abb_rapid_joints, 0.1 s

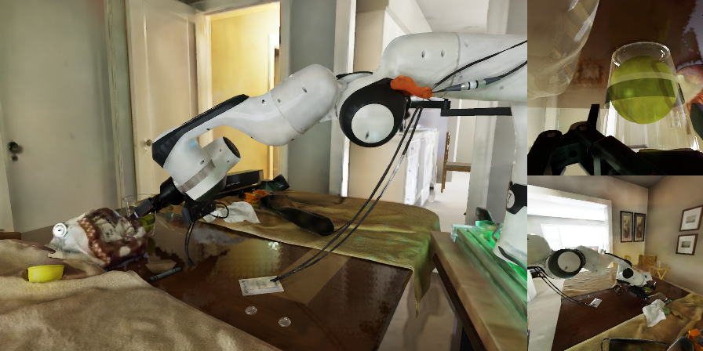R joints 9 86 -19 -42 94 177 -72, 915 -69 59, 82 -3 -57, 3 100 0, 84. Camera 320 717 321, 29 -94 -16, -96 -29 -1
MoveAbsJ [9.5,85.7,-19.4,-41.8,93.8,177.2,-71.8], vmax, fine, tool0;
g_MoveTo 83.9;

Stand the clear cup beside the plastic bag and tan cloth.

MoveAbsJ [9.4,85.4,-19.5,-42.3,93.8,176.9,-71.8], vmax, fine, tool0;
g_MoveTo 83.7;
